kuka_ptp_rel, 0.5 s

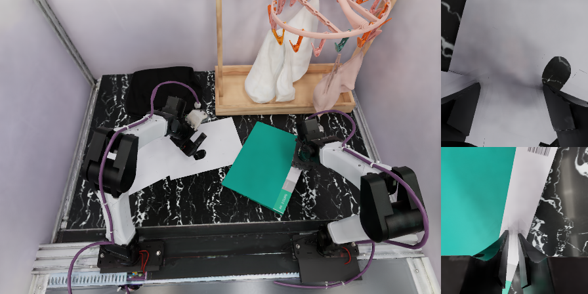R joints 11 85 43 -28 10 27, 275 -268 39, 38 -10 -92, -31 -95 -2, 14. L joints -20 116 75 -27 13 28, 394 140 18, 28 -34 -90, -78 -63 0, 91. Camera -104 20 899, 48 -1 -88, -4 -100 -1

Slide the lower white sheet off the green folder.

R: PTP_REL {A1 -0.09, A2 -2.31, A3 0.89, A4 -0.76, A5 0.02, A6 0.44}
L: PTP_REL {A1 -0.40, A2 -4.86, A3 5.46, A4 -6.92, A5 1.71, A6 -0.23}
L: GRIP(91.2)
